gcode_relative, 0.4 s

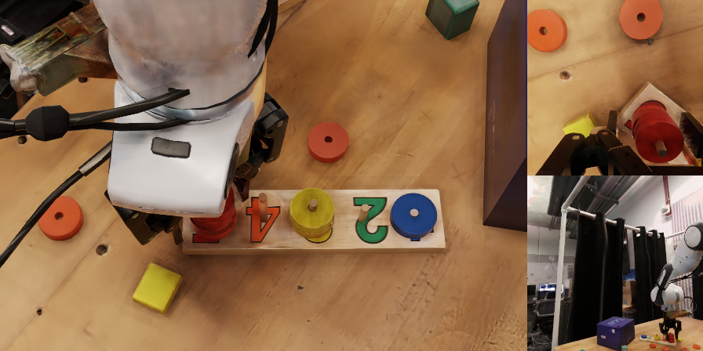R 566 -135 30, -1 -3 -100, 20 98 -3, 56. Camera 768 -289 581, -30 34 -89, 75 67 0

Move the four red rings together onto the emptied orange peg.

G91 G1 X-0.4 Y-0.3 Z-3.7 A0.1 B0.1 C-0.3 S46.9
